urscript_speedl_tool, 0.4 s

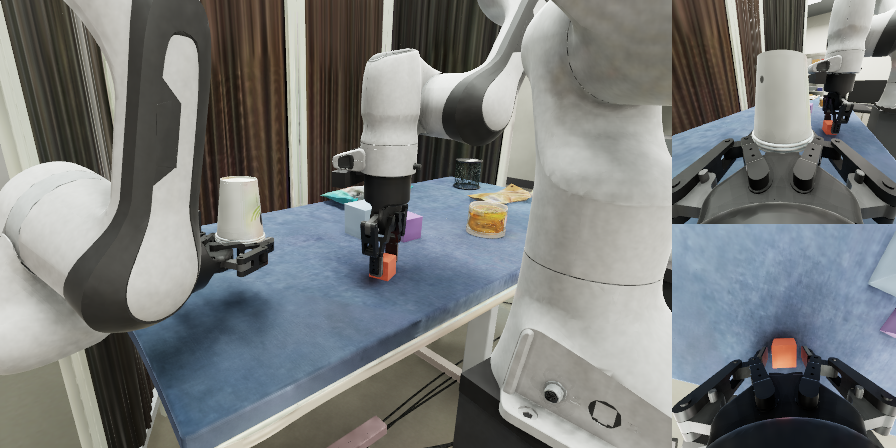R 83 275 618, 0 100 1, 52 -1 85, 54. L -132 214 554, 49 8 87, 87 0 -49, 61. Camera 302, 0 32 95, 100 0 0

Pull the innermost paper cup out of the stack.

speedl(in_tool([0.001, 0.001, -0.100, 0.00, 0.00, 0.00]), a=5) # right
rq_move(92) # right
speedl(in_tool([-0.001, 0.001, 0.000, 0.00, 0.00, 0.00]), a=5) # left
rq_move(72) # left
